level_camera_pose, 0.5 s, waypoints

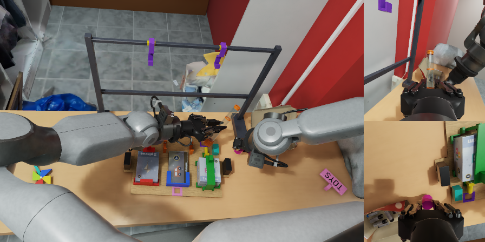R 328 838 456, 8 93 36, -98 1 19, 29. L 232 709 470, 91 26 33, 38 -21 -90, 21. Camera 873, 11 83 55, 99 -14 0
R582709364508593536402501519029 L558677367591526533538479410021

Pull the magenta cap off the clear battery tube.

R582714364507593536402501519018 L558677367591526533538479410008
